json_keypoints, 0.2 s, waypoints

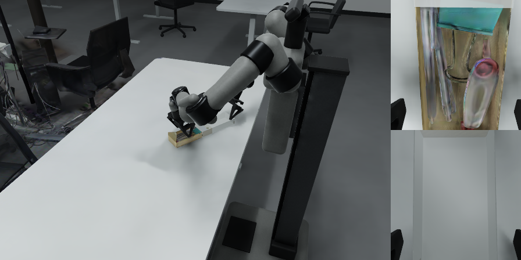R 247 -196 55, 30 41 -86, 80 -60 0, 89. L 391 2 55, -12 -17 -98, -81 59 0, 89. Camera -34 1058 870, 27 -77 -58, -95 -33 0
{"right": {"points": [210.8, -244.7, 158.1, 203.3, -163.3, 54.6, 290.9, -228.7, 54.6]}, "left": {"points": [405.5, 23.0, 172.5, 346.8, 34.4, 55.0, 435.2, -29.5, 55.3]}}

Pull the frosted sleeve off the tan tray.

{"right": {"points": [207.6, -243.5, 142.8, 200.0, -161.9, 39.5, 287.8, -226.9, 39.5]}, "left": {"points": [405.1, 23.0, 157.0, 345.9, 34.4, 39.8, 434.2, -29.5, 39.7]}}
